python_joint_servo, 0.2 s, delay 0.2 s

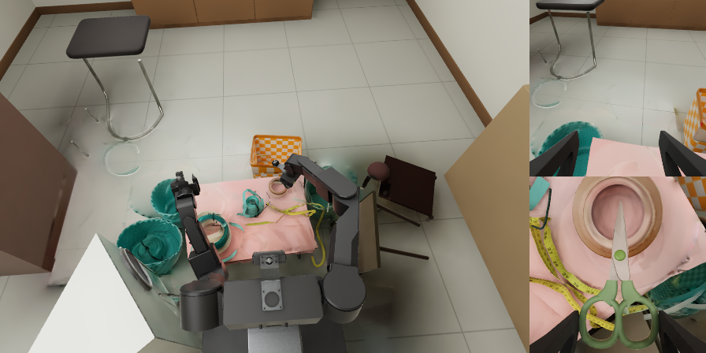R joints -78 17 99 -45 -85 21 70, 595 -135 139, 2 3 -100, 78 -63 -1, 61. L joints 27 -2 19 104 0 -11 -58, 549 332 309, 94 17 -29, 18 -98 0, 63. Camera -161 7 1383, 54 -1 -84, -6 -100 -3
right.servo_j([-1.366, 0.293, 1.734, -0.782, -1.478, 0.373, 1.225])
right.gripper.move(0.061)
left.servo_j([0.479, -0.042, 0.338, 1.819, 0.008, -0.184, -1.014])
left.gripper.move(0.063)

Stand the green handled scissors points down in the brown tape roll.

right.servo_j([-1.309, 0.237, 1.752, -0.662, -1.457, 0.421, 1.183])
right.gripper.move(0.021)
left.gripper.move(0.064)
